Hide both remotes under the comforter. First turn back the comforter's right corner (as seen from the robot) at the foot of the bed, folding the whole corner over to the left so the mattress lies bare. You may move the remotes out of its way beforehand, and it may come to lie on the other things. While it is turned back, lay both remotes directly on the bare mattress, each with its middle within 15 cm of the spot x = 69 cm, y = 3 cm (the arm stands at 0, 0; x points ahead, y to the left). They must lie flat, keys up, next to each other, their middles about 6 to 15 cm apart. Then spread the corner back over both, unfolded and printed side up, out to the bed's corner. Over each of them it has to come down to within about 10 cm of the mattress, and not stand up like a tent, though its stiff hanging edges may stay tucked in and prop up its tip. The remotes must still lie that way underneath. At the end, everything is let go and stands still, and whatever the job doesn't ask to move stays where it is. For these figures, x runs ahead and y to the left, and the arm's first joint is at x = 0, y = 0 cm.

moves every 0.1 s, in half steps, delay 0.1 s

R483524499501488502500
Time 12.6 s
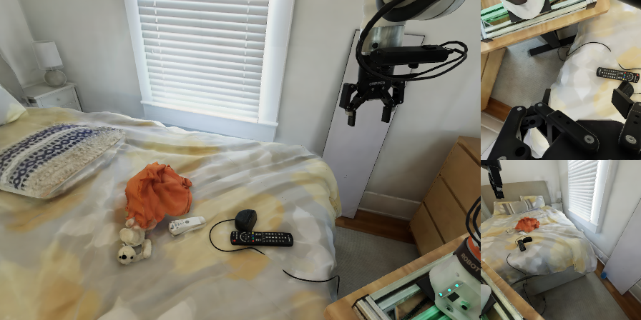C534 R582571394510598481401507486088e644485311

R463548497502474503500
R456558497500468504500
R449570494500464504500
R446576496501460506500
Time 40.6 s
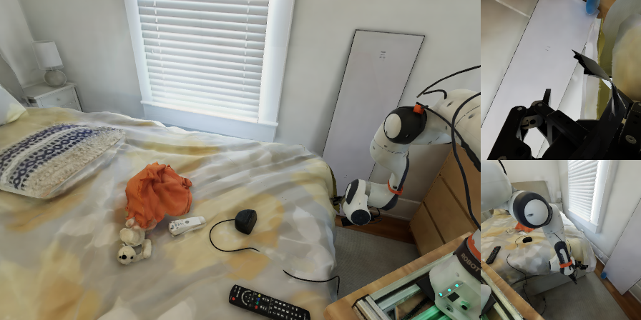C534 R642718498523544587407536507088e633576411

R478538483491494501500
R478534483494494501500
R479530485494494501500
R479528485496494500500
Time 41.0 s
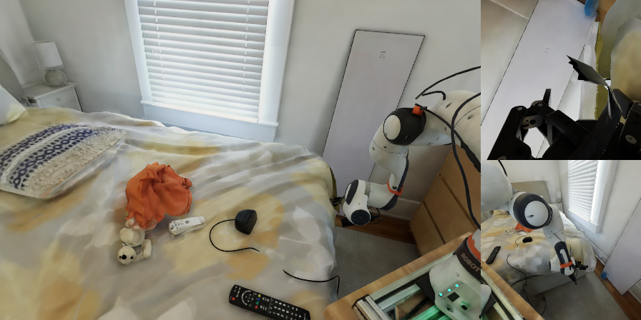C534 R642720498522545586407536506088e632577411

R480528484496494500500
R480526484496494500500
R480526484496494500500
R480526484496494500500
R480526484496494500500
R480526484494496501500
R480524484494496501500
R480524484494496501500
R480524484496496500500
R480524484496496500500
R480524484496496500500
R480524484496496500500
R486524504496496500500
R490522522496496500500
R498520542496496500500
R500516557
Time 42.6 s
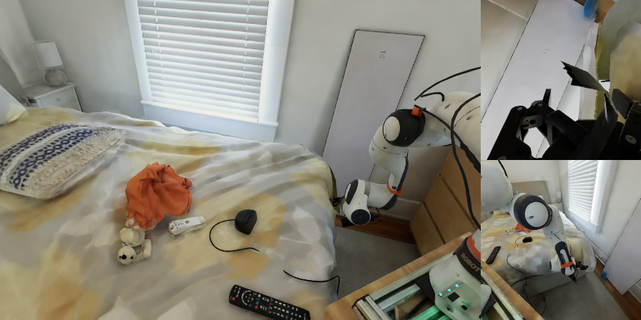C534 R642721499522546586407536505088e632578411

R504512566
R506512570
R508510570e506554487
R508508570e505556485
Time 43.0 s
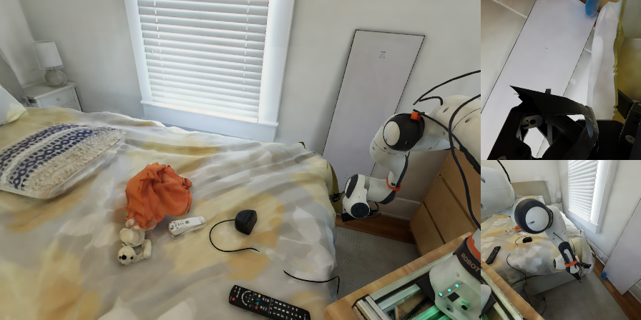C534 R644720507522547586407536503088e634581410

R508502570
R510498569
R513490565508498497500
R514482564516498495500
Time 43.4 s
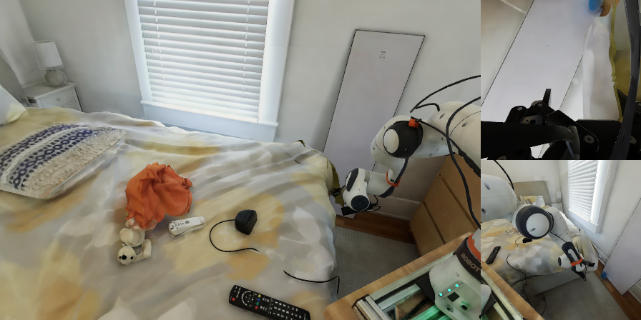C534 R647719516521547586407537503088e635586409

R517478560521500492500
R519474557524500490500e493554481
R514482541521500492460e490546485
R506492525514498496460
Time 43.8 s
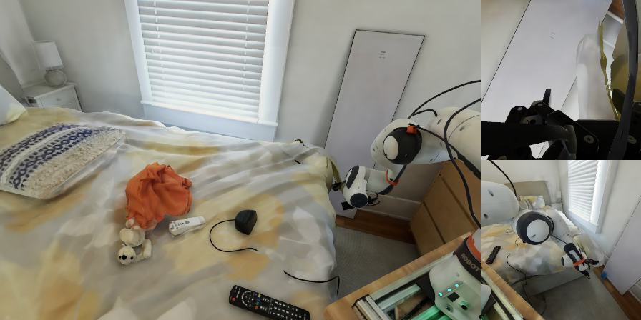C534 R650715525523539589408540506086e636590408

R499502510508498497460
R506508501504500500460
R511508498504502500460
R514508496504502500460
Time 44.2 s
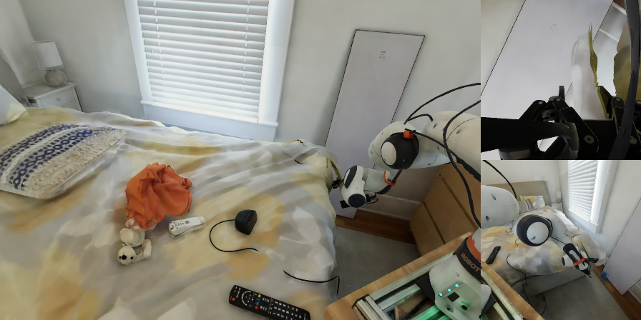C534 R649713527523536591409541507047e635593407

R511508495503500501460
R508506495501500502469
R505504497501500502479
R502500499501500502488
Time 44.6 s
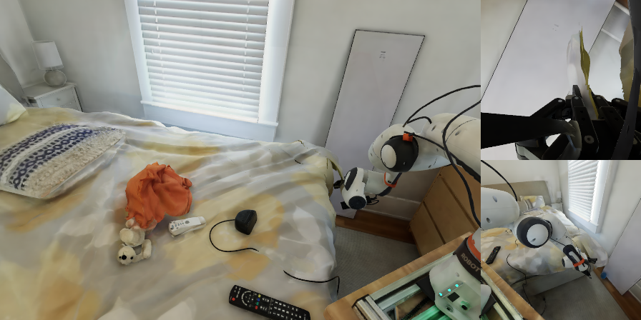C534 R650715527523535591409541508010e635594406

R503498501501500502491
R503498501500500500493
R503498501500500500493
R503498501500500500493
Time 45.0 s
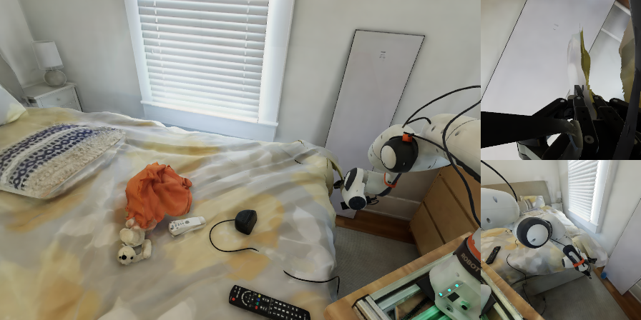C534 R650715527523534591409541508007e634594407

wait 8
R517492478490504487493
R533484455481508474493
R547476435472512463493
R550466422468512456493
R542450417466512453493
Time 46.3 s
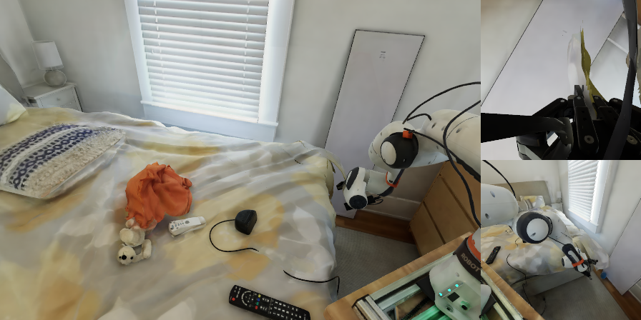C534 R655714523530537588414550508007e633590408

R536438411465512451493
R524414410466510453493
R514394409468508456493
R501376412471506461493
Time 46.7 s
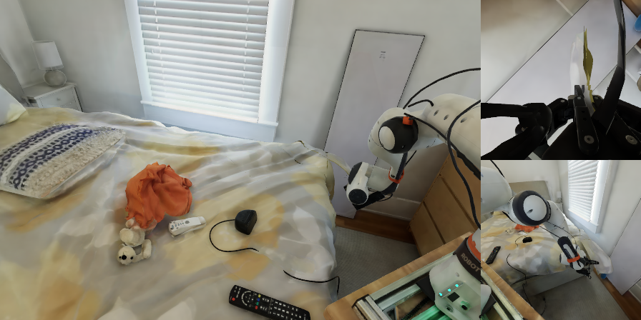C534 R663707515543541581427568505006e628576411

R493366413473504465494
R482362415476504465494
R478360415476504465494
R471360416478504469494
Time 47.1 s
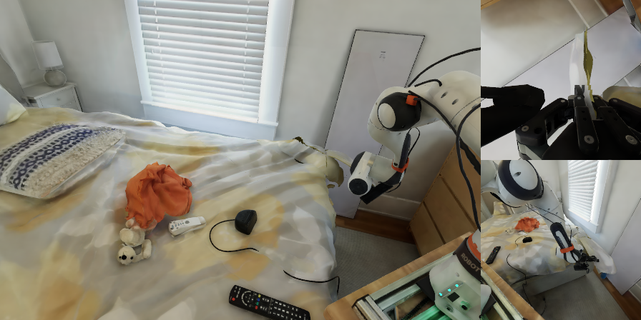C534 R664690507551540576439579499006e621558410

R465362418479504471494
R458364418481502477494
R451366418483502480494e476354439
R445368416484500482494
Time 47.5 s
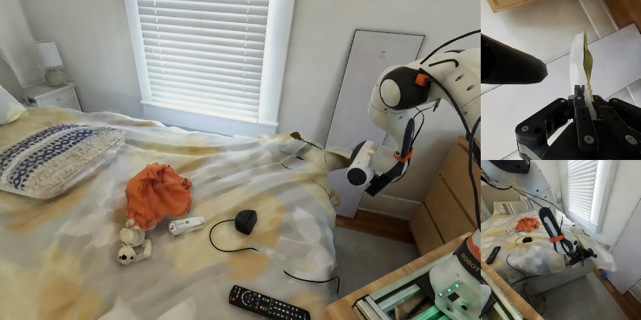C534 R661673498558539572449586494006e615541405

R443370416485500483494
R437374414485500483494
R433376412485500483494
R428382408486500485494
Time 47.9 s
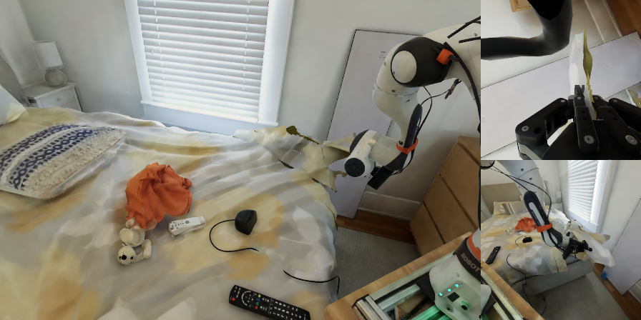C534 R655657489561538570456589490006e612525397

R423388407489500486494
R424402408491500489494
R424414413492500491494
R435430423493500493494
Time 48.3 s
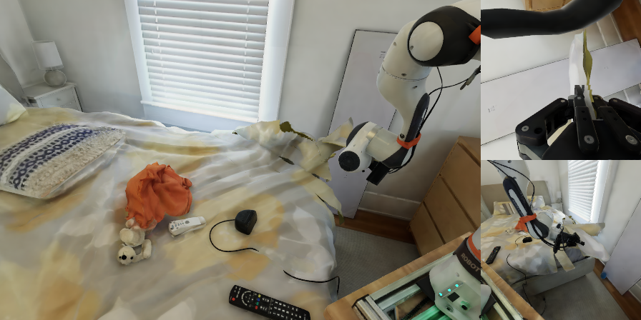C534 R645644479563537569461591488006e609512387

R437436426493500493494
R434440425493500493494
R440446431493500493494
R436448427494500494494
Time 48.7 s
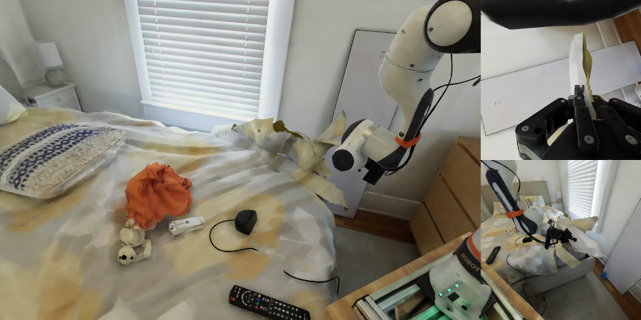C534 R636637470564536568463592487006e608505379

R432450425494498494494
R437452429494498494494
R433458426494498494494
R431462423492498495494
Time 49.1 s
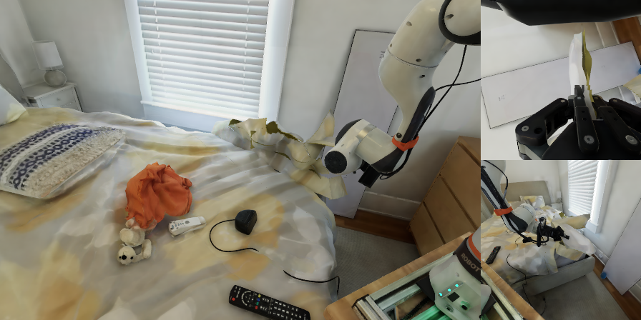C534 R628633461564535568464592487006e607502373

R434468428492498495494
R433474426495500496494
R430480426495500496494
R435482430495500496493
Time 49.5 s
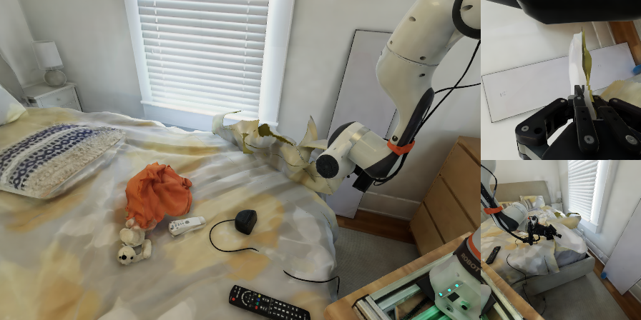C534 R618632452565535568464592486006e606499368

R434486428495500496493
R431488428
R436490432
R432494429
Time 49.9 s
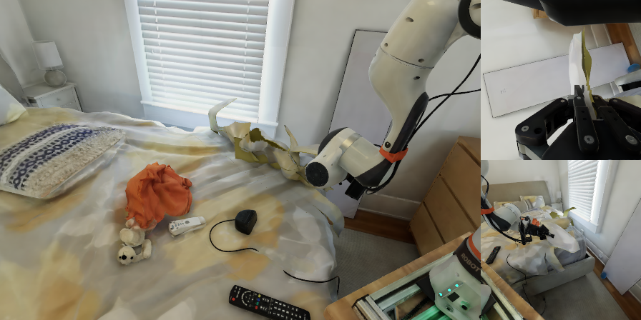C534 R609632443565535568465592486006e602499365

R431500428
R437502433
R434512433
R433520431496500498493
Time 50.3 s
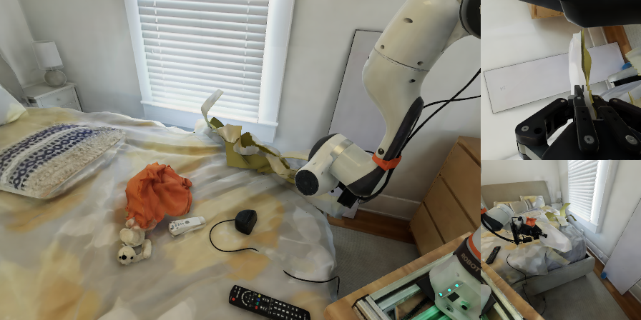C534 R600633435564536568464592485006e599500362

R438522435e469518496
R435532434496502500493
R433540431495502503493
R439542437495502503494
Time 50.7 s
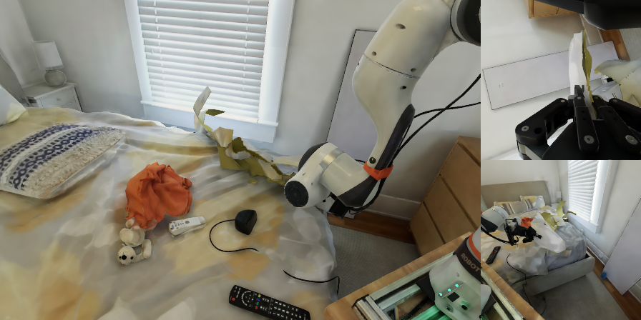C534 R591636427563536568463592485006e595502360

R438546435495502503494
R436552432495504503494
R441550436494504501494
R439554432492504503494
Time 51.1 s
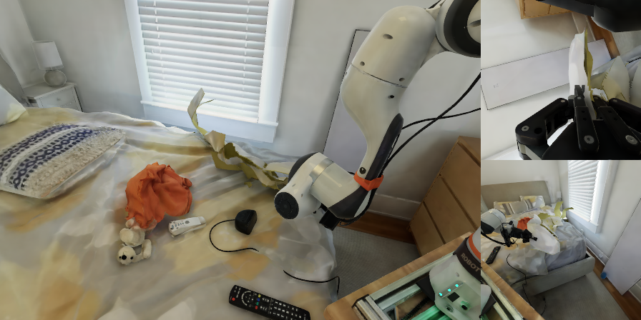C534 R583642420561539568460590484006e590506360

R441554433492504503494
R445552435492504503494
R457540447493502500494
R464536450493502500494
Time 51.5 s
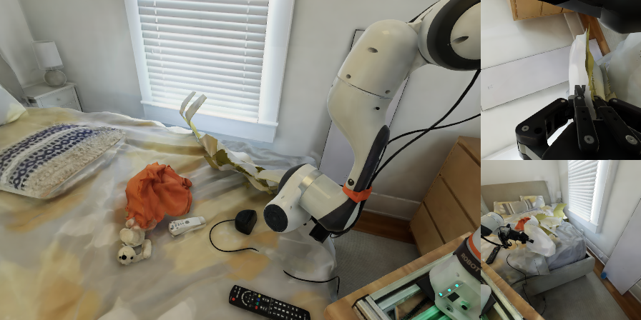C534 R576648414560542568457589484006e584511360

R469534454493502500494
R470532455492502498494
R472530456492502498494
R473526458492502498494
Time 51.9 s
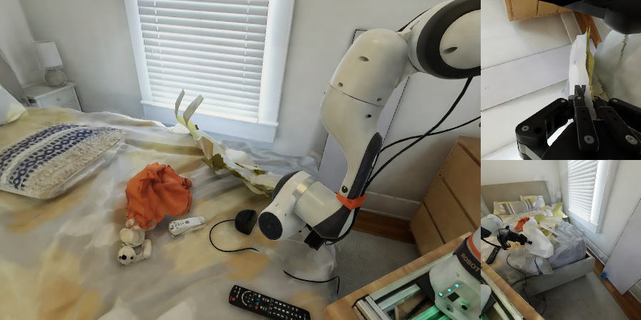C534 R572652411560543568456588483006e581514360

R477524460492502498494
R478522462492502498494
R479520463492502498494
R479520463492502498494
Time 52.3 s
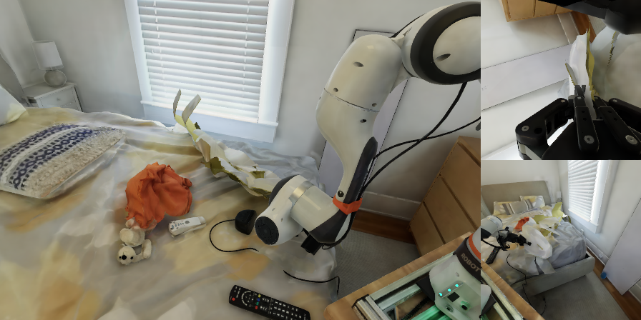C534 R570655408559544567455588483006e580516360

R480516465492502498494
R484514467492502498494
R486510471493502497494
R487508472493502497494
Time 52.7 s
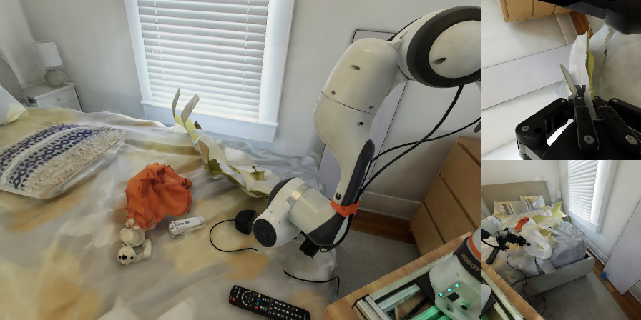C534 R569656407559545567455587482006e579517360

R489506474493502497494
R489504474493502497494
R492502476493502497494
R495500484
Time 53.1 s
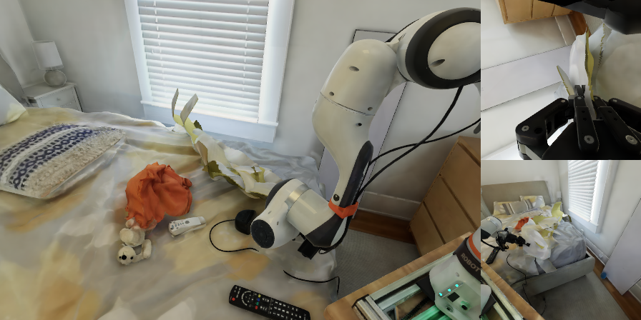C534 R568657406560546566455587481006e578518360

R501498490
R504498495
R504498500
R504498500
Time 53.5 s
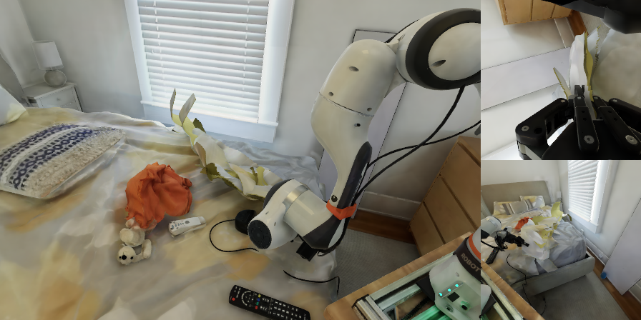C534 R567657404561546565455587480006e578518360

R504498500
R504500500
R504500500
R504500500
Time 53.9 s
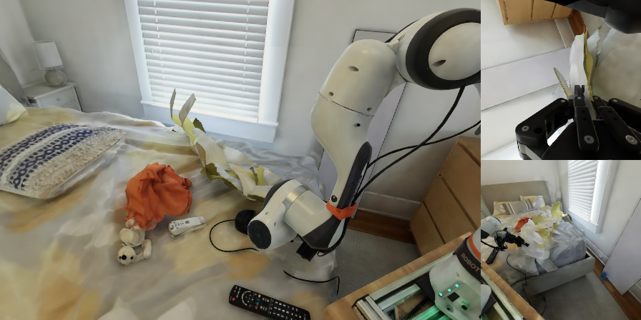C534 R567657404561546565455587480006e578518360

R504500500
R504500500
R504500500
R504500500500500500540
R504500500500500500540
R503500501500498500540
R495498508501498502530
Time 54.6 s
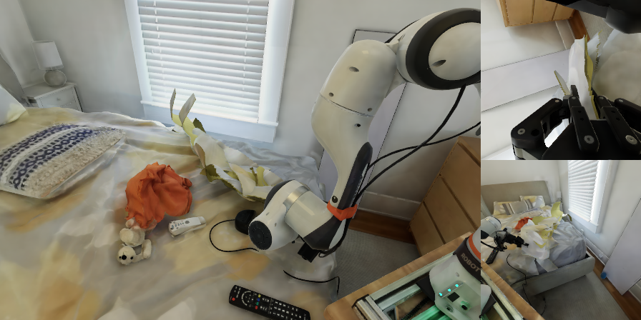C534 R569658403562546564456588480023e578518360

R490496511502498503520
R487496510502498503510
R487496510
R489496509
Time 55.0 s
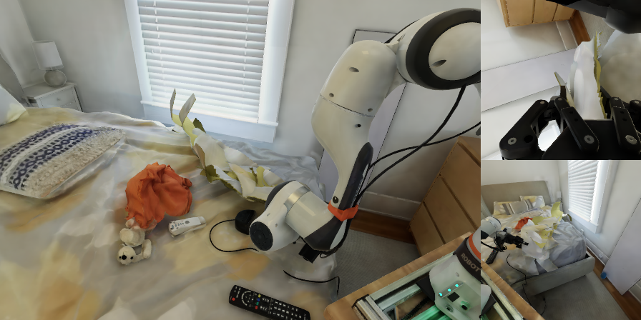C534 R569658403562546564456588480048e578518360

R492498510
R494498509
R497500507
R500502504
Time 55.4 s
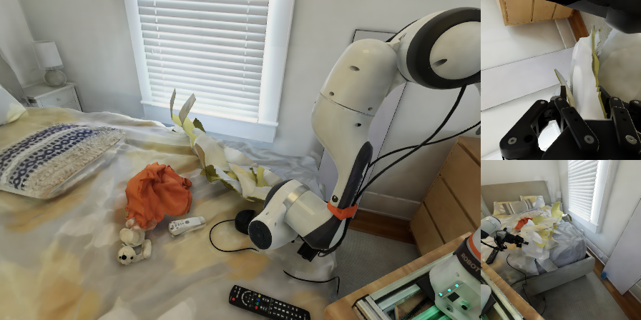C534 R567657404561546565456587480048e578518360

hold
R512498474
R522494444
R524494440
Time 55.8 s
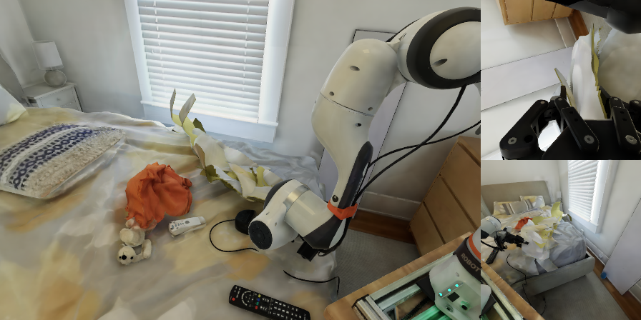C534 R568657403560546565455587480048e578518359

R529488423
R535482409
R532482423
R526454418
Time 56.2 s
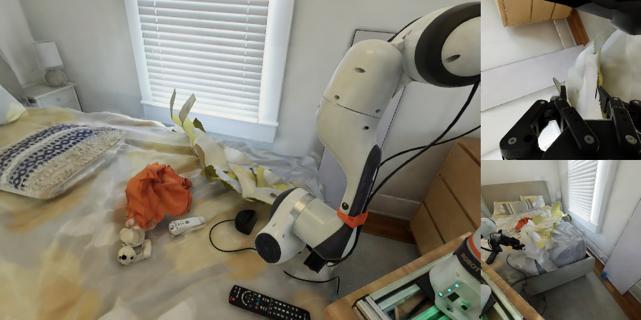C534 R570657394559546566455587479048e578516357

R520430415
R509396409
R498370409
R499394434
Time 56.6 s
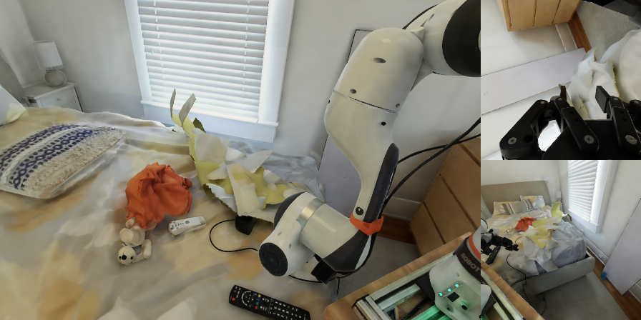C534 R571650383560546566455587480048e581511352

R505428459
R515464479497500495500
R521486489496502493500
R515496490496502493500
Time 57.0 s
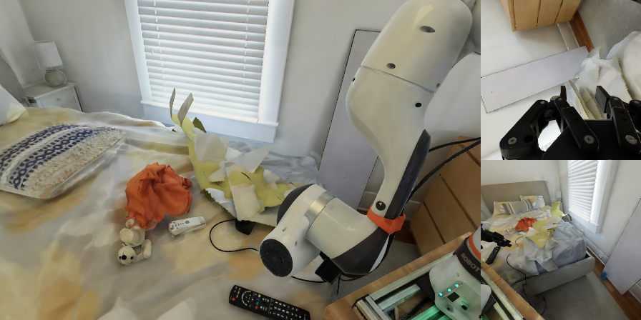C534 R570639378559546566454587481048e587503346

R507498493
R500498496
R496498498
R494498499
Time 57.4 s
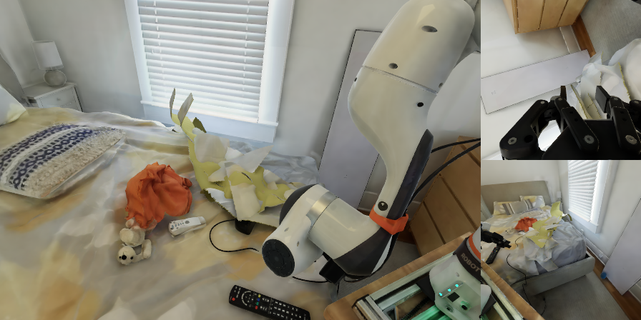C534 R572639377561546565456587480048e587503346

R494498499
R494498499
R494500499
R496500500
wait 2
